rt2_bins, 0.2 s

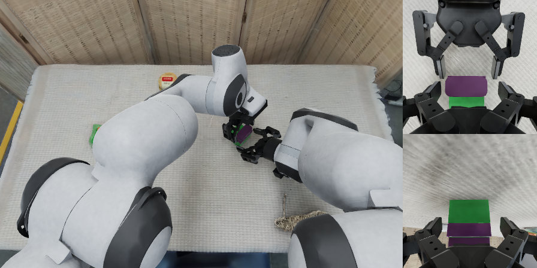R 560 -155 41, 53 58 -61, -73 68 1, 85. L 575 -137 75, -26 -25 -93, -74 67 3, 85. Camera 228 -7 866, 39 2 -92, 2 -100 -1

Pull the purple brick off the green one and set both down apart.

0 130 130 124 128 128 128 0 128 127 125 128 128 128 0
